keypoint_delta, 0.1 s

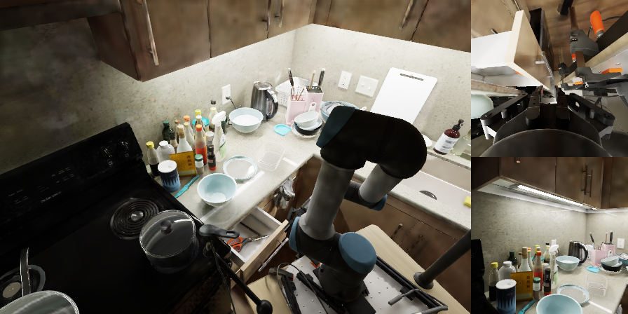R 235 916 589, -69 52 -49, 58 0 -81, 27. Camera 920, 0 65 76, 100 0 0

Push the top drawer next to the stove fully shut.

R517508499492486498491486497
